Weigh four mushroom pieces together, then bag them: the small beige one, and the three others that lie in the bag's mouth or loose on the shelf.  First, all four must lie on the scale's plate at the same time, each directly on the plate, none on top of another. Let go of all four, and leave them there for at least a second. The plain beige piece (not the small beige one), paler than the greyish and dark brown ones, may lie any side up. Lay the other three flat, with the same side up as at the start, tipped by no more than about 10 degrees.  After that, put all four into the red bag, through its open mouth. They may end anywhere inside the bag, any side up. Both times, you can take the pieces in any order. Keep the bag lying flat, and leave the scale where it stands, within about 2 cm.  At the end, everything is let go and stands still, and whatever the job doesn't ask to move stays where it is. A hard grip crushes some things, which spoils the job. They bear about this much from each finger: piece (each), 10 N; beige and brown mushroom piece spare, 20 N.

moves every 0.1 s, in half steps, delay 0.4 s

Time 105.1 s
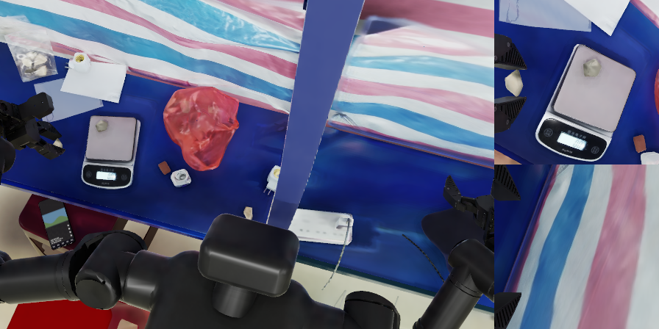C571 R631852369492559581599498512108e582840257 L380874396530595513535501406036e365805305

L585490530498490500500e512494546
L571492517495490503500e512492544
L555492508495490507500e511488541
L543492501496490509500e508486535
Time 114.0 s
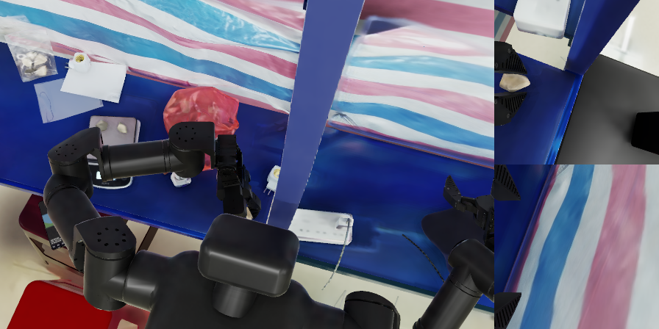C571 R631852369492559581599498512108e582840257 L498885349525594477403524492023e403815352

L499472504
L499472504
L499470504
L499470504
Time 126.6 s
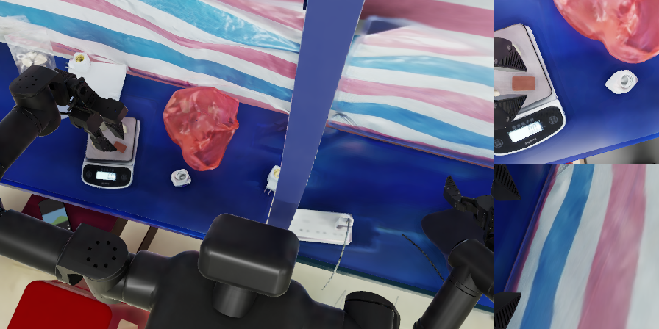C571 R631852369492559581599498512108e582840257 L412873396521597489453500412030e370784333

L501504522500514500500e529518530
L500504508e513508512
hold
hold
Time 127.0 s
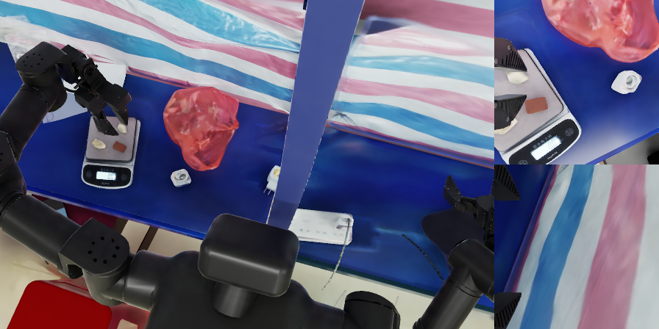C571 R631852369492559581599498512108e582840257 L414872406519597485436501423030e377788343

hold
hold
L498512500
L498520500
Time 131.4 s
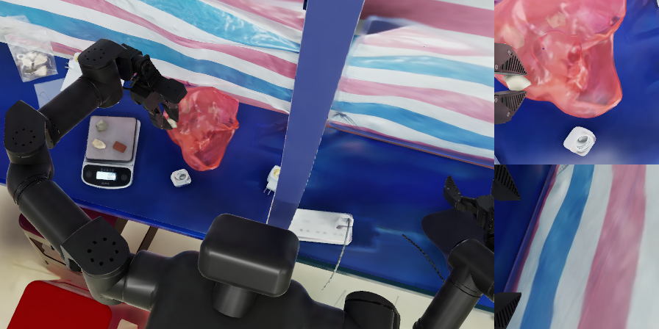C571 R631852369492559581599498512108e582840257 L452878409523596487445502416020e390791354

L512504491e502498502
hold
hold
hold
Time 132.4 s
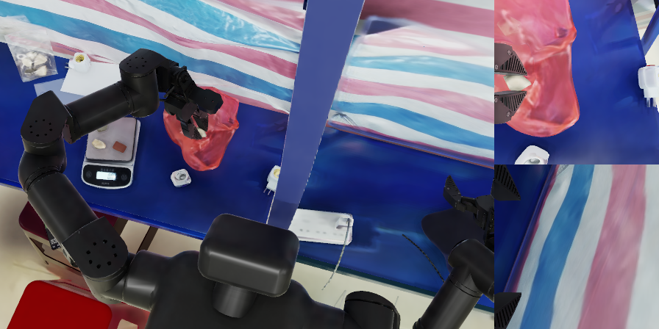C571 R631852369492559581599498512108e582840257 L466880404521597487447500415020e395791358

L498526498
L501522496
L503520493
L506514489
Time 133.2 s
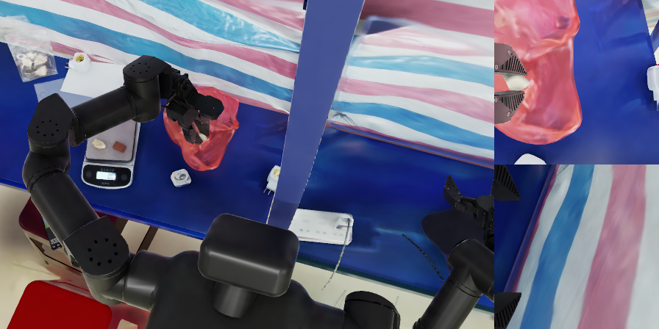C571 R631852369492559581599498512108e582840257 L467888403521597487448500415020e396794358

L500478498
L500470500
L500470502
L500470502500500500506
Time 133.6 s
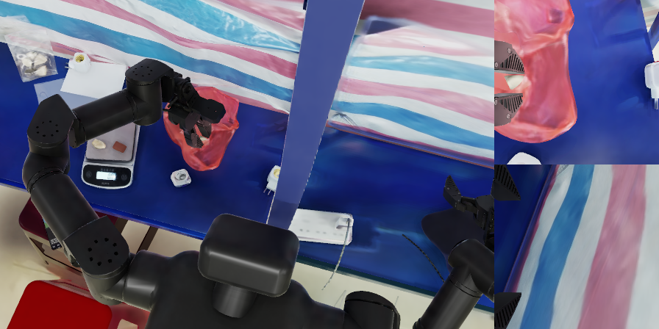C571 R631852369492559581599498512108e582840257 L467888401521597487448500415025e396793358

L500470500500500500506
L500480500502500500505
L500492500
hold
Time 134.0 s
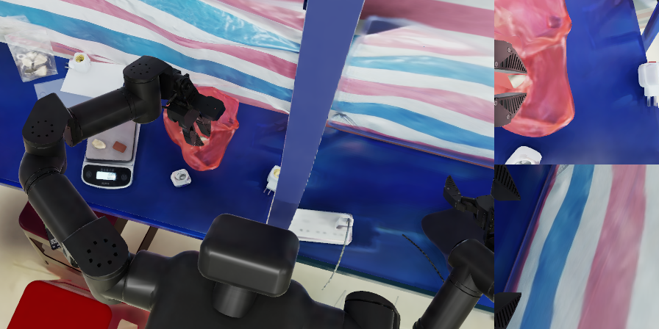C571 R631852369492559581599498512108e582840257 L467882401521597487448500415026e395792357

hold
hold
hold
hold
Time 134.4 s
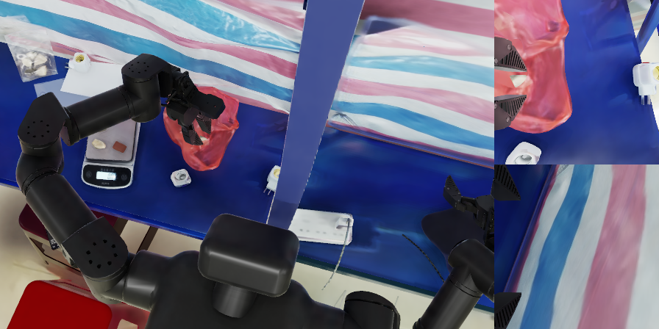C571 R631852369492559581599498512108e582840257 L467880401521597488448500415031e393790357

hold
L484498503e493498495
L442494507500496500500e469492480
L387488509498494502500e442484460
L344484500498492502500e423478439
L326480489500492502500e417474422
L322478474500492502500e421476413
L342480461498492500500e434480414
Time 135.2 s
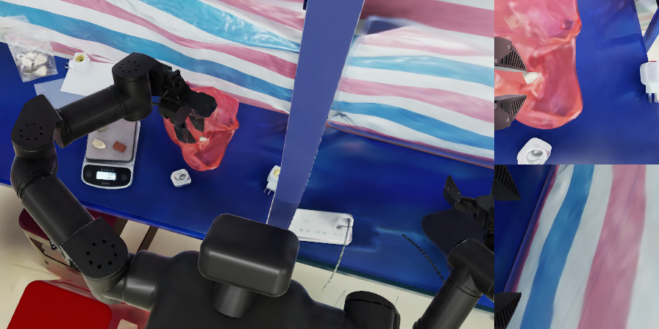C571 R631852369492559581599498512108e582840257 L456878402521597488449501414031e387788352

L374484460498494500500e451484429
L424490472e472490455
L470496486e490496482
L495500495
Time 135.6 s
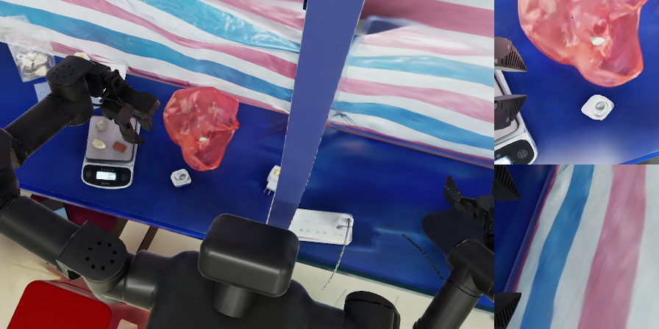C571 R631852369492559581599498512108e582840257 L421874398521597490454501411031e373784338

hold
hold
hold
hold
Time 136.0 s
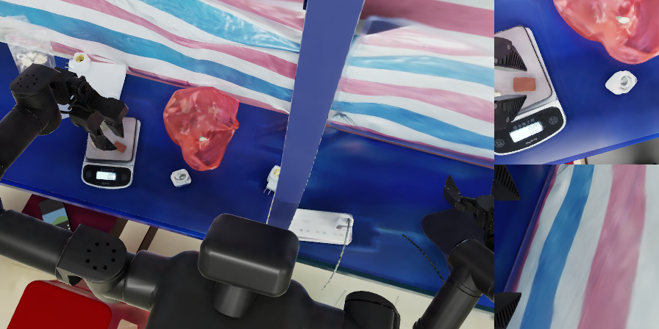C571 R631852369492559581599498512108e582840257 L412872395521597490455501411031e368783330

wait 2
L500508500
L500516500500498500500
L502522500
L502522498
L500520500
L500520500
L500514500
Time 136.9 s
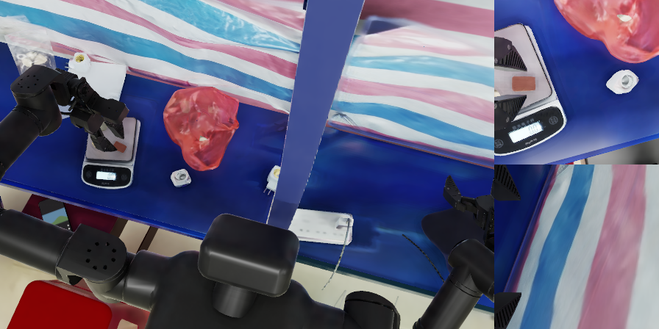C571 R631852369492559581599498512108e582840257 L412875394521597490456500410031e368783331

L500512498500500498495
L502514500500500498495
L502512500500498500495
L502504500500500500492
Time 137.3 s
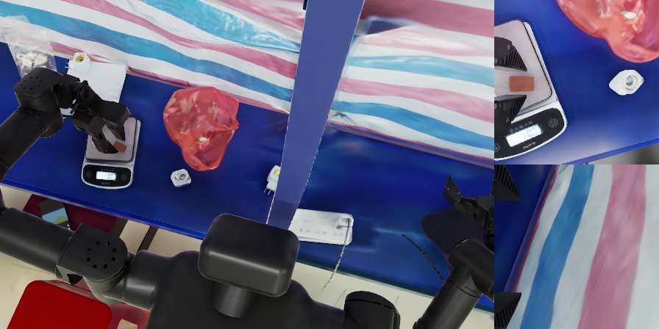C571 R631852369492559581599498512108e582840257 L412878394521597489456500410031e369784332

L502500500500500500492
L500500500500500500492
L500502500500500500494
L500502500500500500495
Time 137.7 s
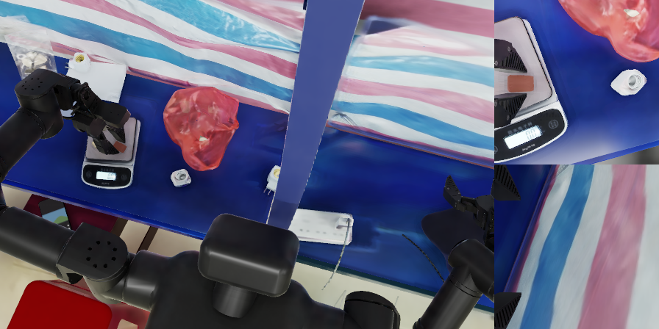C571 R631852369492559581599498512108e582840257 L412880394522597490456500410025e369784332

L500500500500500500495
L500488500500500500506
L500478500
L500470502
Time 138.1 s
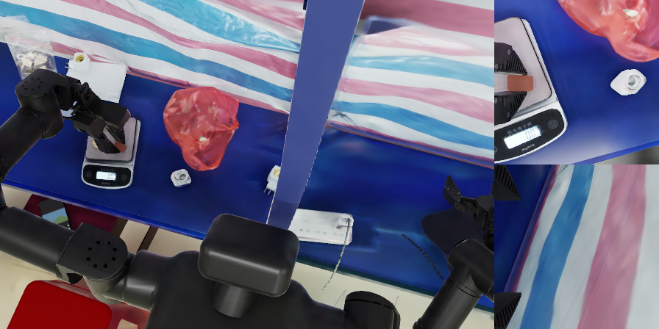C571 R631852369492559581599498512108e582840257 L412880394522597490456500410021e369784332

L502468502
L503478503
L503490503
hold
hold
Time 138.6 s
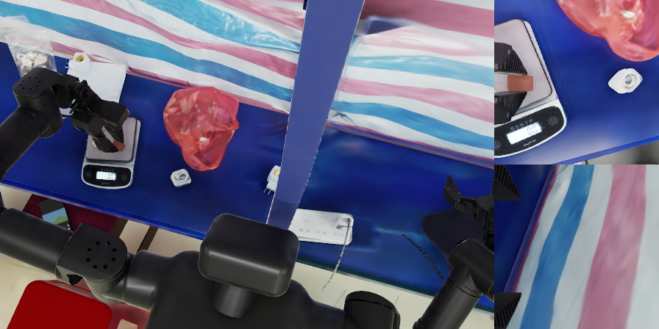C571 R631852369492559581599498512108e582840257 L412875394521597489456500410021e368783331

L514500509500498498500e504502509
L552504530502494498500e519506531
L600510554502490498500e538512559
L639514561501488496500e557516580
L657516560502486498500e572516586
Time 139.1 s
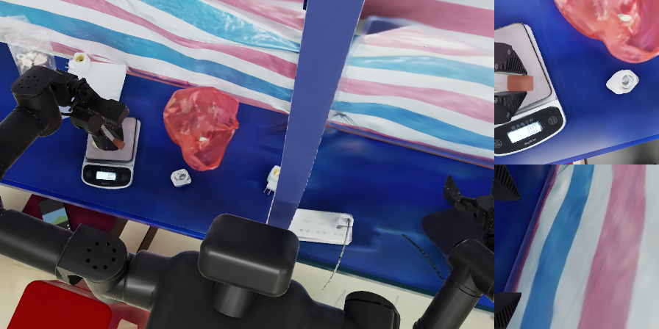C571 R631852369492559581599498512108e582840257 L412874394522597489456500410021e370784333

L654518546500486500500e580514583
L642516530498488502500e580512572
L608514517499490504500e567510553
L567508508e544506531
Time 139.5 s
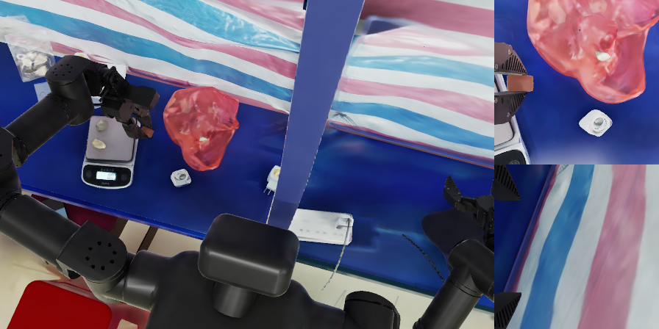C571 R631852369492559581599498512108e582840257 L438877406525597493466502406021e379786345

L526502505e517502513
L503502503
hold
hold
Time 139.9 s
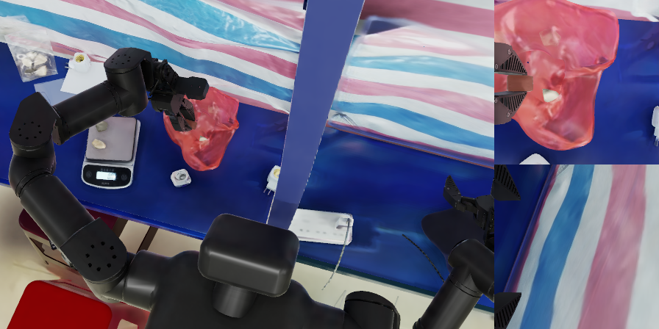C571 R631852369492559581599498512108e582840257 L461880410524597493472500404021e391788356

hold
L500510500
L500520500
L500524498
L498524498
L498524498
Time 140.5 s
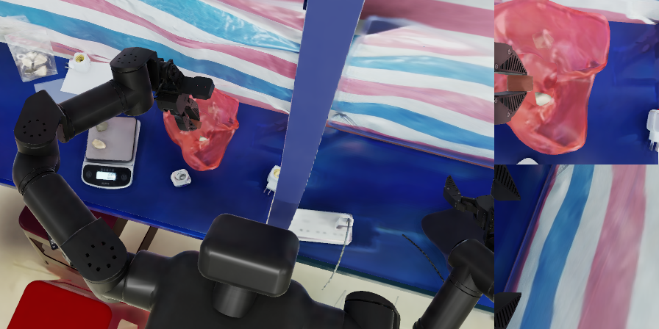C571 R631852369492559581599498512108e582840257 L461880411524597494472501404021e393788357

L498526498
L497522495
L494518493
L492512490
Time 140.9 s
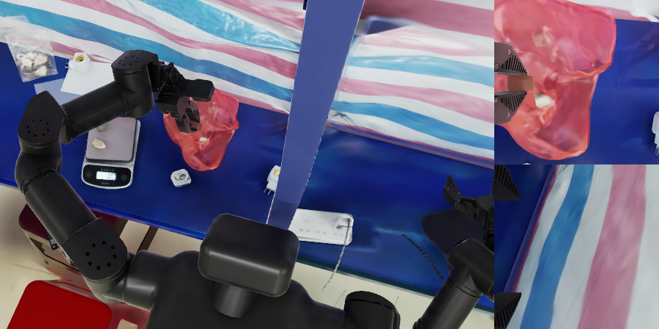C571 R631852369492559581599498512108e582840257 L461885411524597494473501404021e394790357

L489506488
L489504488
L489504488
L492504492500498500514
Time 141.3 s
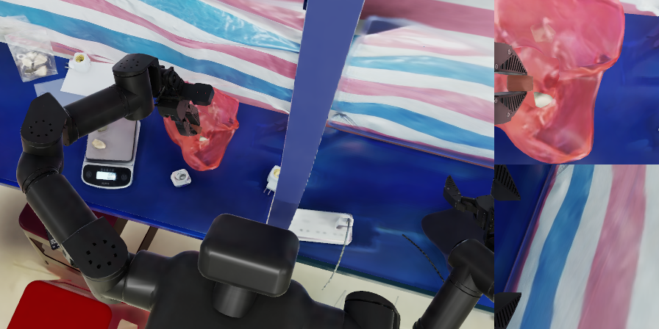C571 R631852369492559581599498512108e582840257 L460888410524597494472501404021e393791357

L497502497500498500507
L500490498
L500476500
L500468502
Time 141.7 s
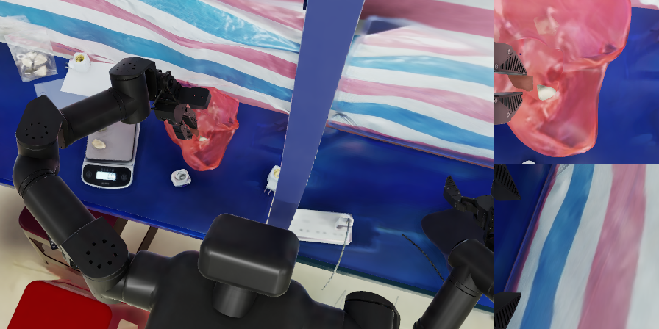C571 R631852369492559581599498512108e582840257 L459889408524597494473501404023e392791356

L502468502
L502468500500500500512
L500468500500502500512
L500480502500502500509
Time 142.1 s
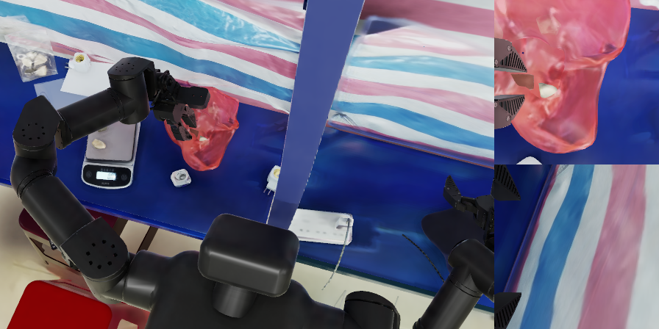C571 R631852369492559581599498512108e582840257 L458885408523597494473500404028e391789355

L500492502
hold
hold
L475496506500492500500e486496491
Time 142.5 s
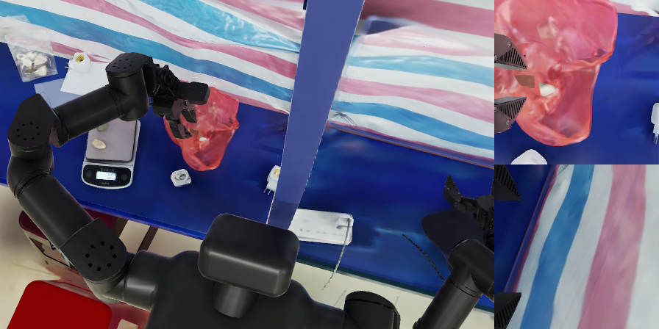C571 R631852369492559581599498512108e582840257 L459880408523597494473500404038e390788355

L408488520500470500500e453490463
L326478530500442500500e418482428
L278470523500426502500e404476400
L271466502502426502500e412476388
L306470484502438500500e432478396
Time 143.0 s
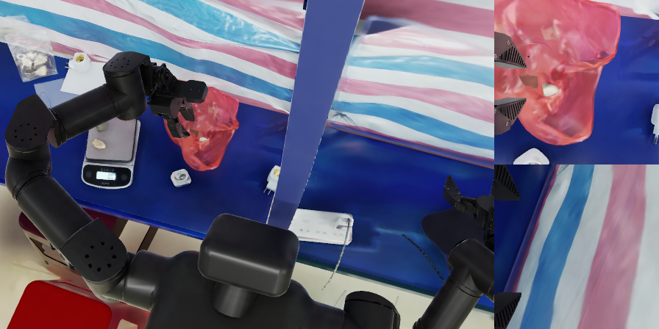C571 R631852369492559581599498512108e582840257 L451879409524597495481500402039e384786350

L374480479502460500500e460486429
L453492490500484500500e485494470
L496496499
hold
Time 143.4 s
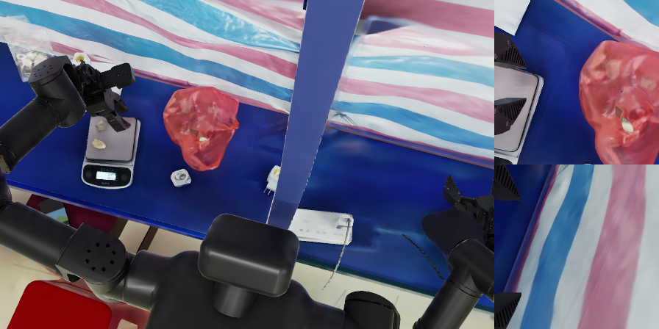C571 R631852369492559581599498512108e582840257 L407873410522597508532500405039e370783334

hold
hold
L500508500
L500516500
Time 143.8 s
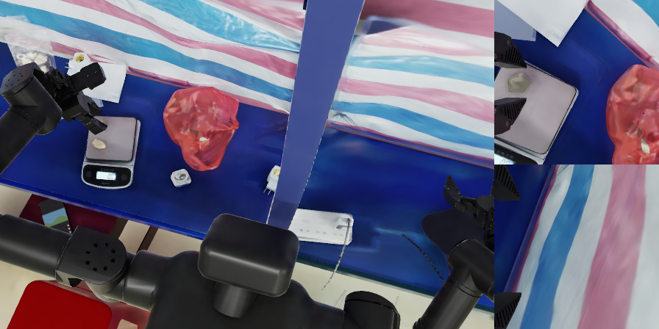C571 R631852369492559581599498512108e582840257 L401872409522597509538500408039e366781327

L500522498
L498522498
L498522498
L500520498
L500514498
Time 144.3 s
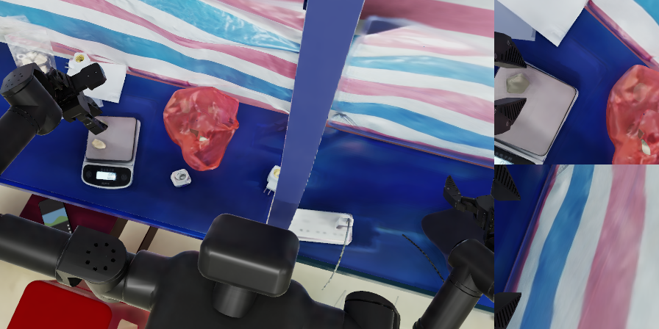C571 R631852369492559581599498512108e582840257 L401874409522597509538500408039e367782328

L500514498500500500495
L500514500500500500495
L500512498500500500495
L500506500500500500494
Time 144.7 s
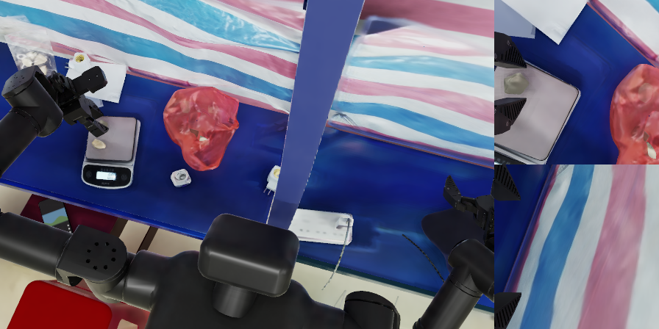C571 R631852369492559581599498512108e582840257 L401877409522597509538500408039e367782328

L498502498500500500494
L500502498500500500494
L500502498500500500495
hold
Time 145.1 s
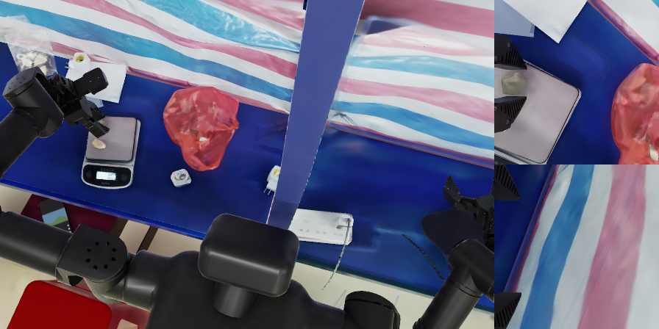C571 R631852369492559581599498512108e582840257 L401879409522597509539500408034e367783329

hold
L500490498
L500478498
L500468502
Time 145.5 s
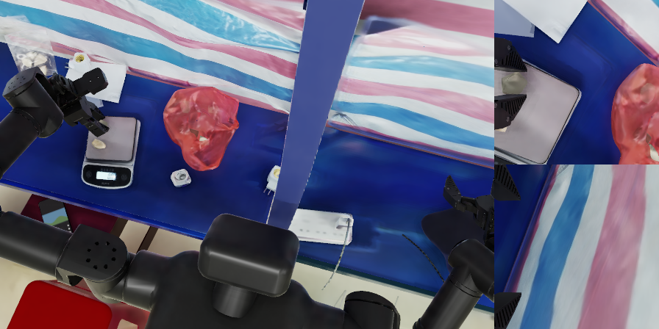C571 R631852369492559581599498512108e582840257 L401879409522597510539500408029e367782329

L501466506
L501478506
L501490506
L500496502
L500496502
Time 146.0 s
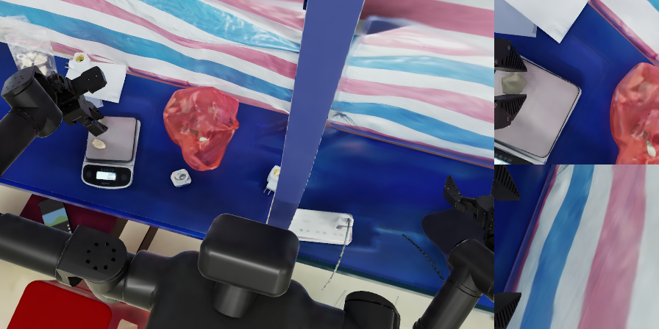C571 R631852369492559581599498512108e582840257 L400875408522597509539500408029e367782328

L500496502
L498496502
hold
hold
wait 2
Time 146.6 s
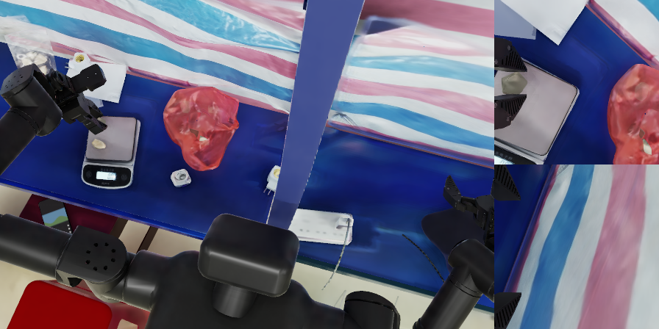C571 R631852369492559581599498512108e582840257 L401874409522597509539500408029e367782328

L518500508500506500500e507502511
L567504524502524502500e521508540
L633510538504546501500e543516574
L686516535506560501500e566526596
L718520521506568501500e584532602
L730520500506570499500e597536595
L715516481505564497500e597536579
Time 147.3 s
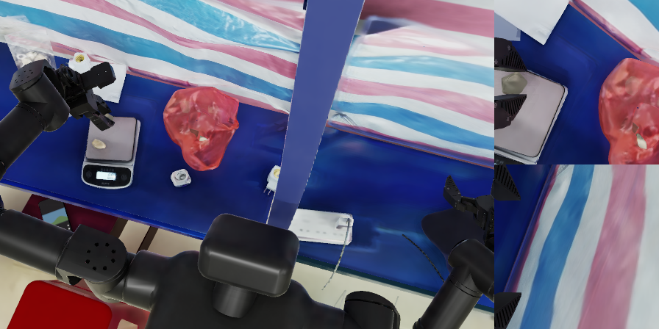C571 R631852369492559581599498512108e582840257 L414874413523597507522502403029e372784336

L672512470503550497500e582530558
L607508476502530498500e554520533
L541506491500512500500e523510513
L506504499
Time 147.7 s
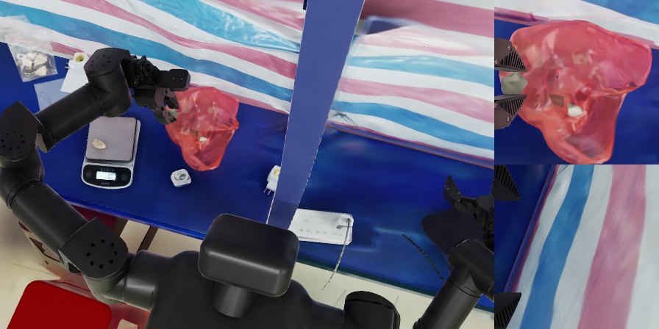C571 R631852369492559581599498512108e582840257 L458877415525597501474508404029e387789352

hold
hold
L502502498
L502502498
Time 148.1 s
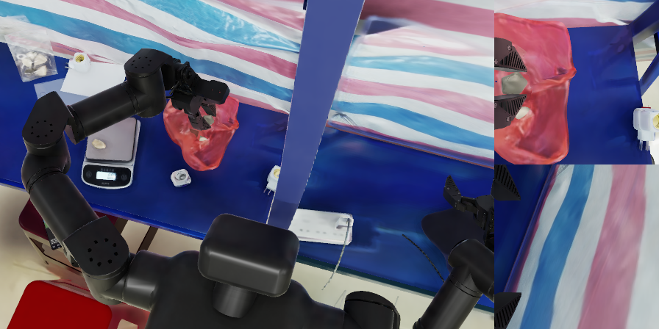C571 R631852369492559581599498512108e582840257 L471878412525597499461509408029e396792358

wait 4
L500510500
L500518500
L500524502
L498524500
L498524500500498500500
L498524502
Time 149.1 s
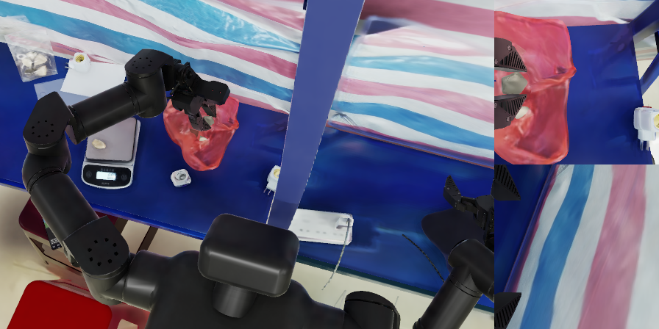C571 R631852369492559581599498512108e582840257 L472880412525597498461508408029e397793358

L500526500
L498526500
L498520500
L498516500
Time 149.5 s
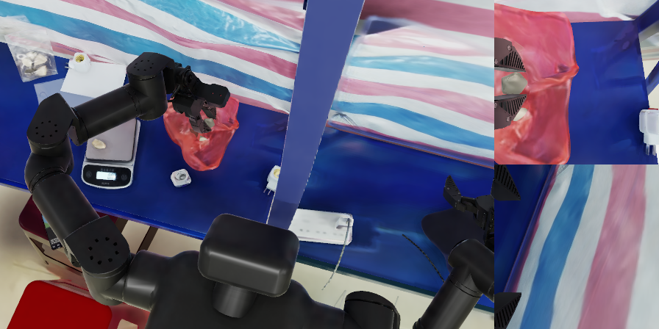C571 R631852369492559581599498512108e582840257 L472884412525597498462509408029e398795358

L498508500500498500507
L498504500500498500507
L500490502500498500505
L500478502
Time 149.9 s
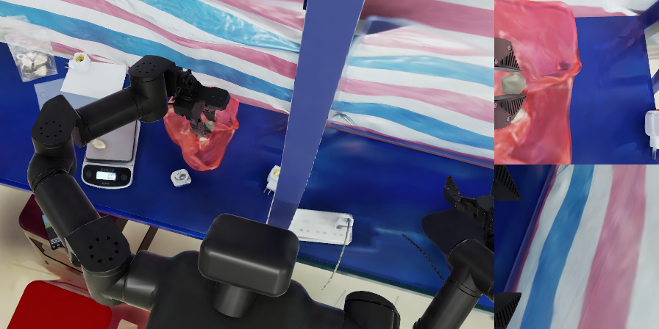C571 R631852369492559581599498512108e582840257 L472888412526597498462508408029e399796359

L500468502
L498468502
L498468502
L498468502
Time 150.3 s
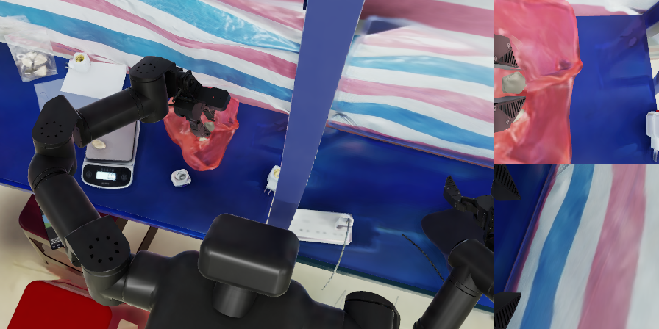C571 R631852369492559581599498512108e582840257 L472887412525597498463508408035e398796358

L500468502
L500468502
L500478502
L498490502
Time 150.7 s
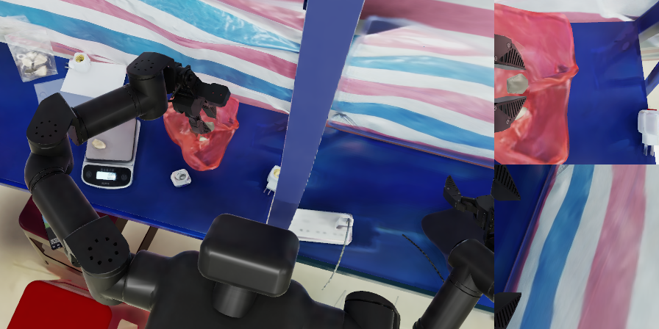C571 R631852369492559581599498512108e582840257 L472881412525597498463508408035e397793358

hold
hold
hold
hold
